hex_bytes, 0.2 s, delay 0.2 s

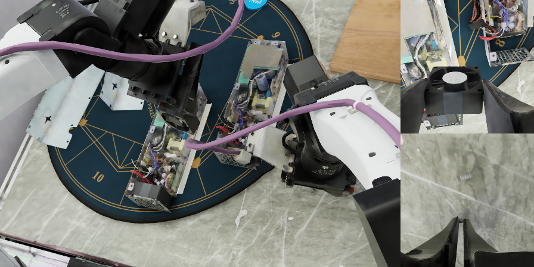R 2 673 257, -25 97 1, 22 4 98, 5. L -214 548 384, 18 93 33, 87 0 -49, 54. Camera 701, -27 83 48, 95 31 0

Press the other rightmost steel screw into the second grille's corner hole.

8077897DC7A0841A8BFFF800800800800800800851
